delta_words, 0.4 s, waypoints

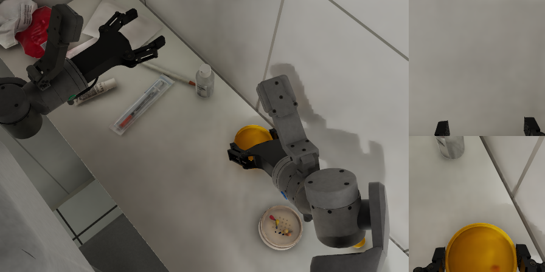R 87 649 296, -25 71 66, 93 0 36, 68. L -103 567 476, 76 0 65, 65 0 -76, 72. Camera 699, 0 90 43, 100 0 0

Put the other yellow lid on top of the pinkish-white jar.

R down 2 tipaway 0 open 5 L right 0 tipaway 0 open 1
